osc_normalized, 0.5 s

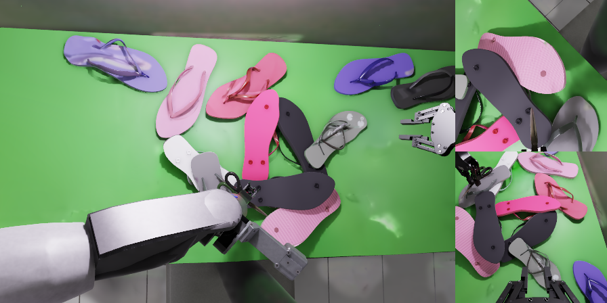R 381 -222 288, 10 56 -82, 98 -18 0, 21. L 247 56 127, 6 -34 -94, -76 59 -26, 18. Camera 302 203 848, 7 -15 -99, -1 -99 15

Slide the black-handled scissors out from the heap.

[0.000, 0.000, 0.000, 0.000, 0.000, 0.000, 0.39, -0.167, 0.174, -0.039, 0.074, 0.072, -0.118, 0.67]
